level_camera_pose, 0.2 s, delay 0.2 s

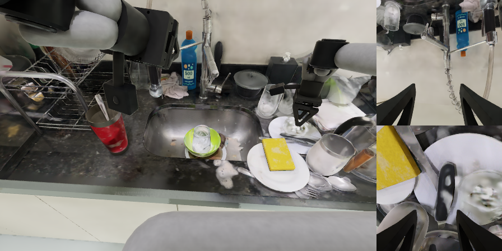R 361 429 436, 0 97 -24, 44 22 87, 45. L -47 146 328, 33 57 75, -91 -1 41, 50. Base. Camera 529, 0 72 69, 100 1 0
R590607359500597476544522587045 L488536332533557575409499541050 B500500500

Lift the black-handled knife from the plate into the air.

R593607360501597476545521587044
